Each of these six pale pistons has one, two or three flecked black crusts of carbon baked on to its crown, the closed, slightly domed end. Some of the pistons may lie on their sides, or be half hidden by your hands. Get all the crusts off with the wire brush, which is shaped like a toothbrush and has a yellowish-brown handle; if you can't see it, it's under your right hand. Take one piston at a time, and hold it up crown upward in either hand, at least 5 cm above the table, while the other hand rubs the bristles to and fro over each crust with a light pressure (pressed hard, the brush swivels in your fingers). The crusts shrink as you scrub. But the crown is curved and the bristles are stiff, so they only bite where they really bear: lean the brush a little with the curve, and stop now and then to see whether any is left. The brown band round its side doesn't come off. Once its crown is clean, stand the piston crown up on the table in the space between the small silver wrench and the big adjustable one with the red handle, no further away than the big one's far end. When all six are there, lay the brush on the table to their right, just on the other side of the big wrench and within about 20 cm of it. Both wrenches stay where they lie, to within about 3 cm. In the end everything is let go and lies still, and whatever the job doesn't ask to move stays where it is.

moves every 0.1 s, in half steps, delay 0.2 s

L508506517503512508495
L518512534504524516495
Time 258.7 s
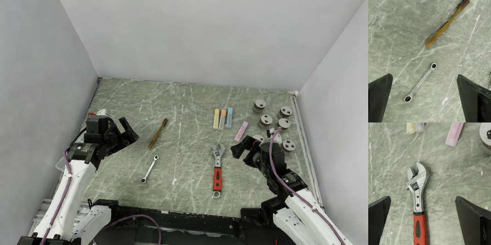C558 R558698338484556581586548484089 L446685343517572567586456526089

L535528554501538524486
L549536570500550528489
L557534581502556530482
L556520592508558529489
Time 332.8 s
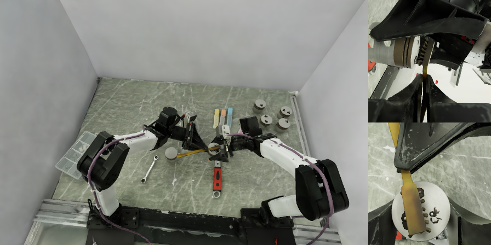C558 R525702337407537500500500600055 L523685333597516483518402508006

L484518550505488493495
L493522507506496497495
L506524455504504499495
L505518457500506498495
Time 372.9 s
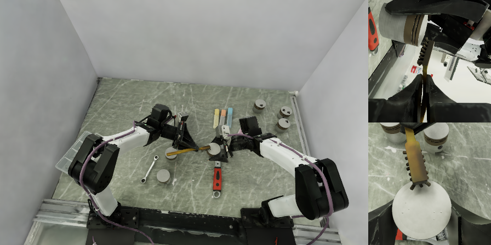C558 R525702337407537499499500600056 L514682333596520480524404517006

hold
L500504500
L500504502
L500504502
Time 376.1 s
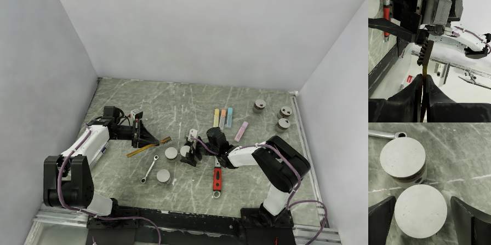C558 R497719345411540522525501597075 L476676337598518505517403520006

R507520493497502494500
R516502484493498493500
R529490472487496490500
R546458468484496488500
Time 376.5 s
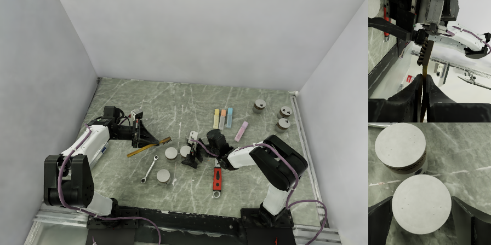C558 R499723344413543523526503596075 L476676337598518505517404520006

R557418470487498492500
R565376486496504497500
R572360499498512500500
R589366515500522500500
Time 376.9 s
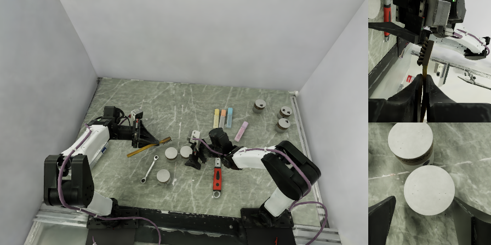C558 R504717340415548521527506596075 L476676337598518505517404520006

R602374525500532500500
R623400532498542500500
R638422535496550499500
R648440539496556499500
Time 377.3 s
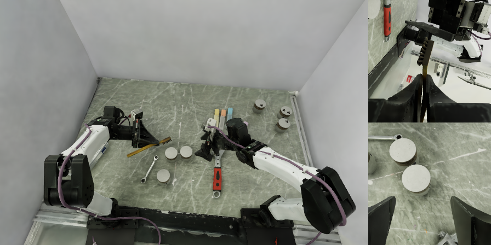C558 R516696344417544534539503592075 L476676337598518505517404520006

R652446541498558498500
R655454543500560500500
R657460544502560500500
R659466546502562502500
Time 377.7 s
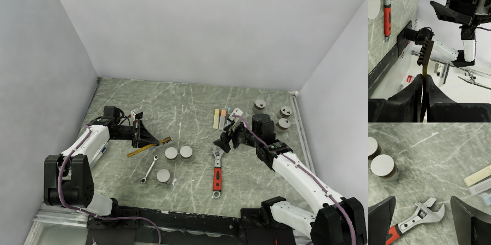C558 R538688352430544557564502577075 L476676337598518505517403520006

R661474546504562501500
R661480546506562501500
R661482546508562501500
R661490548510562499500
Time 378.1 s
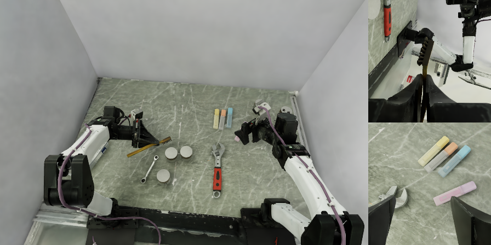C558 R563686360453544577586502551075 L476676337598518505517403520006

R662502552510562499500
R659522548508562499500
R655536545508560499500
R642548538508554499500
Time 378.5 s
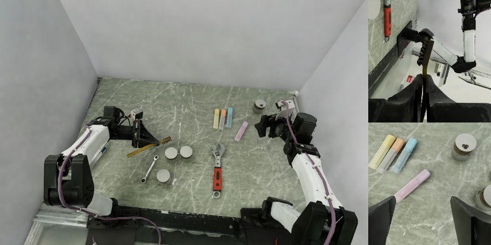C558 R588687367480543588598501522075 L476676337598518505517403520006

R632548535510550499505
R612552528508542499505
R598556524506536499500
R575546517506528499500
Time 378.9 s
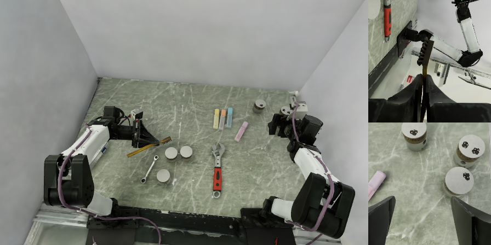C558 R607699372503545589600502496078 L476676337598518505517403520006

R558538511504522499500
R539510507506514497500
R529490506508510497500
R521484503508506497500
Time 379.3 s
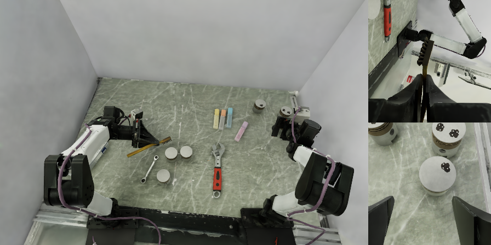C558 R616710374514548587599502483079 L476676337598518505517403520006

R518486502506506497500
R516488500504504499500
R516490498
R512492498
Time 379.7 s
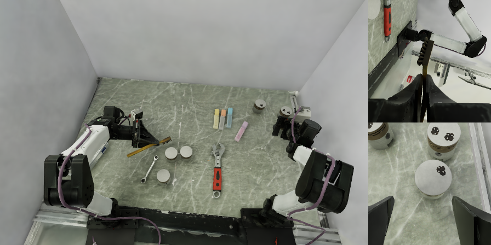C558 R618710375515546588598502482079 L476676337598518505517403520006

R508492501
R502492502
R500492502
R500492502
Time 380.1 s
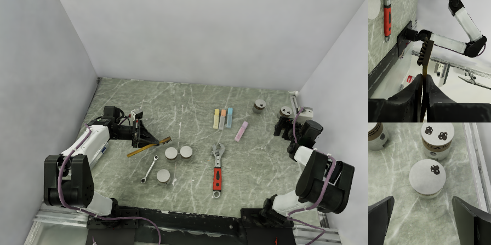C558 R619710374517545587598502480079 L476676337598518505517403520006

R500492502
R500494502
R500494502
R500494502
R500494502
R500494502
R500494502
R508506531506500497500
R518518560509502495500
R520540576507502495500
R518562574
R505558554500500498500
R499546540
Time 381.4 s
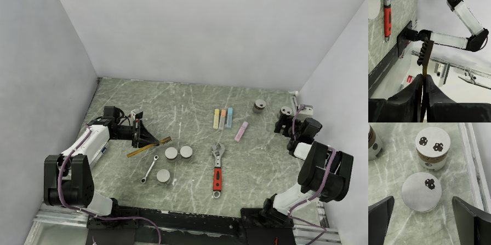C558 R623713381518543588598502479079 L476676337598518505517403520006

R497528527502500498500
R496522519
R494516513
R493514509
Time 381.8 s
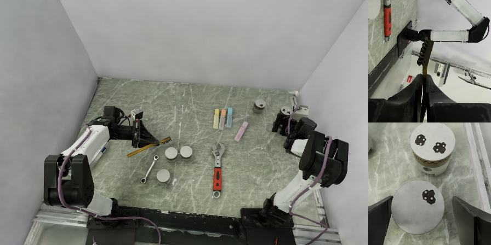C558 R624720385518543588598502479079 L476676337598518505517403520006

R491516507
R491516507
R491518505
R491520505494498503500
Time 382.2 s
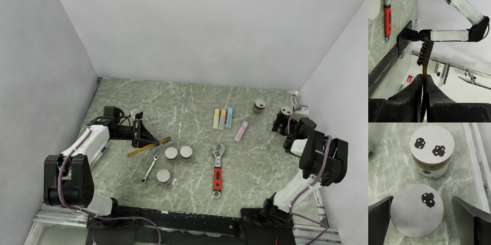C558 R624720386519542589598501479079 L476676337598518505517403520006

R492518503
R494510503
R496506501498500500460
R496506499498500500460
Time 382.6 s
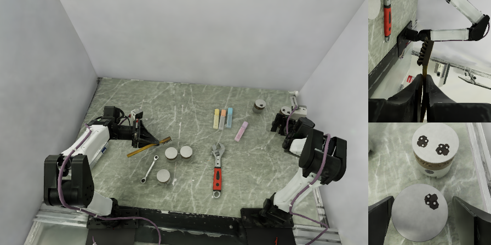C558 R623721387518543589598501479079 L476676337598518505517403520006

R500506498498500500460
R500506498498500500460
R500506498498500500460
R500506498498500500460
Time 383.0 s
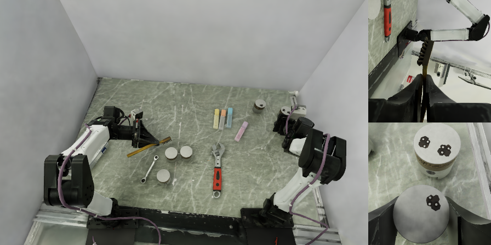C558 R623721387518543589598501479055 L476676337598518505517403520006

R491494495496494502490
R483484494494488503490
R453472482496474502490
R425460467498458500490
R390458448500440500490
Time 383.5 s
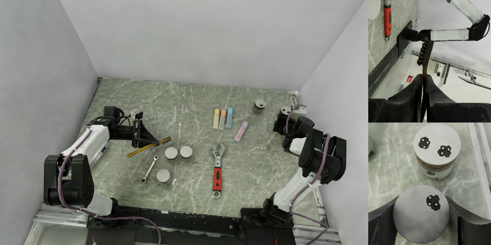C558 R623721387517544588598502480055 L476676337598518505517403520006

R367454437506430499490
R356456432510422499490
R352460428510420499490
R352462428510418499490
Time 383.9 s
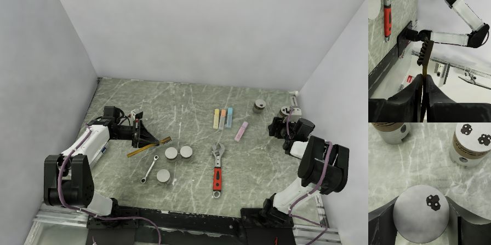C558 R610719380497547588600504502055 L476676337598518505517403520006

R351462426512418500490
R353464424512418500490
R354468418510420503490
R354470416510420503490
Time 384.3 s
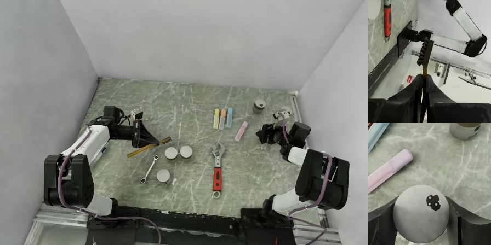C558 R590715371467545583593505535055 L476676337598518505517403520006

R356470414511420505490
R358472413509420505490 L501498510500498502495
R359472411509422505490 L501496520502494502495
R362468413509422505490 L531494518504500501495
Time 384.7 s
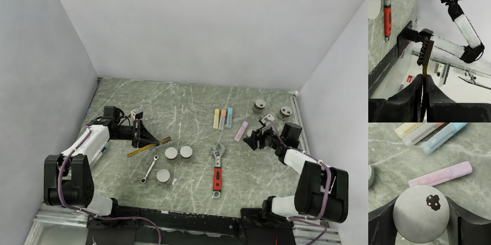C558 R571711362440543567576503565055 L476676337598518505517404520006

R366458418511422507490 L560492514506506501495
R369452424513424508490 L608492494506518499495
R374450428513424510490 L639492480506526499495
R378454427511428511490 L653496480506526497495
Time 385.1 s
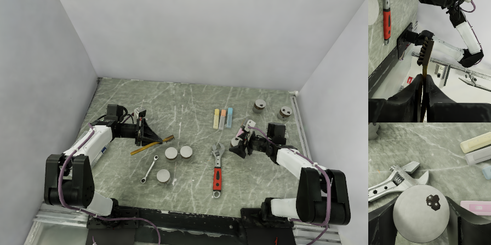C558 R551710351420544541548504588055 L482677338598519503518404520006

R382458431507430511490 L656500490506526497495
R406466442504444512490 L624516506504514499495
R427472451502456512490 L593518518504506499495
R461476465502472512490 L552500526510498497495
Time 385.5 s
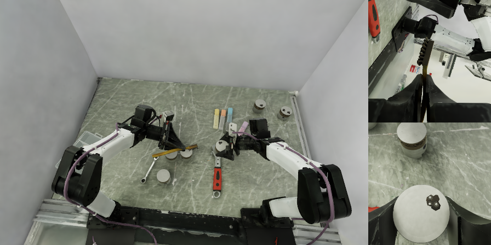C558 R532706343411542515516499599055 L504679331597520484523404518006

R479478475501482510490 L526486527511494494495
R490478481502488512490 L514476526513494494495
R490478485500490512490 L511474521513496492495
R490478485500490512490 L508476517511498494495
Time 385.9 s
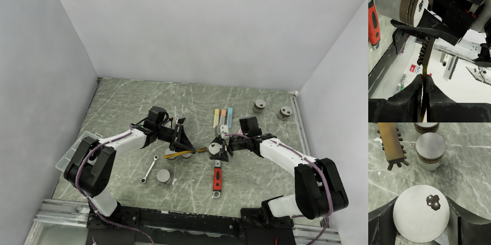C558 R527705339410543505505499600055 L512683332596521482525405520006

R490478485500490512490 L508478515511498494495
R492478485499490510490 L508480513509498495495
R493482489501492508490 L505486509508500497495
R495486493501494506490 L502492504
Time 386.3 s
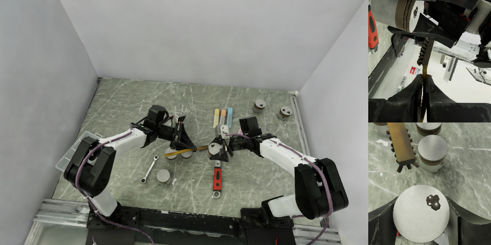C558 R526704338409541503503500600055 L512682333596520483523404517006

R498492496 L502494502
R500496498 L500502498
L498504496
L498504496
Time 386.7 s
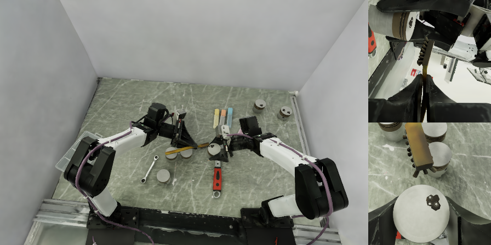C558 R525703337407538500500500600055 L513680334597519484521403515006

L499504496
L499504496
L499502496
hold
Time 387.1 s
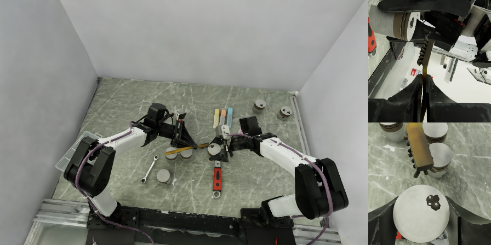C558 R525702337407537500499500600055 L513680334597519484522404515006

hold
hold
hold
L519506510493510491495
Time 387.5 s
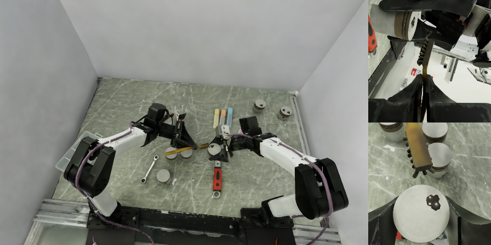C558 R525702337407537500499500600055 L513680334597520484522404515006

L541510519488522483495
L558526527486526482495
L564536524484526484495
L540532511486520488495
L517524504487512492495
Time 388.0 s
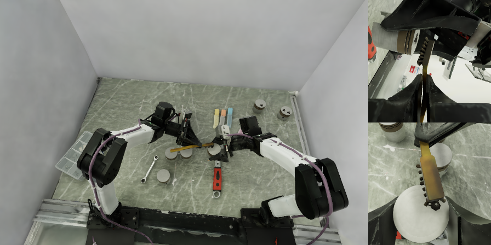C558 R525702337407538500499500600055 L519685338596516477520404518006

R501496504 L513514510493508495495
R499494504 L519506522499504494495
R499494504 L498510500496502497495
R498494502 L474516471492500499495
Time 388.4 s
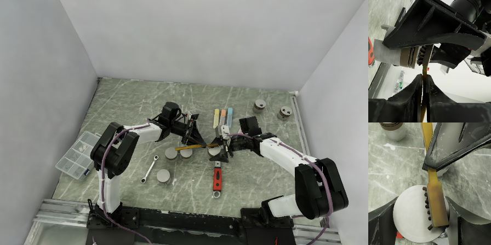C558 R526703337408539500500501600055 L523687340595510470516403519006

R498496502 L477516477488500502495
R498494502 L489514491484500504495
R497494504 L506506515490502501495
R497494504 L515502526494502499495
